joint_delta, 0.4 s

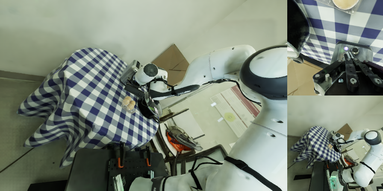R joints 15 30 -10 -120 -96 158 108, 643 32 93, 55 -37 -75, 27 93 -25, 0. Camera 74 422 461, 64 -63 -45, -15 -67 73

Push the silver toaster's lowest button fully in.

R505511495510497499505501
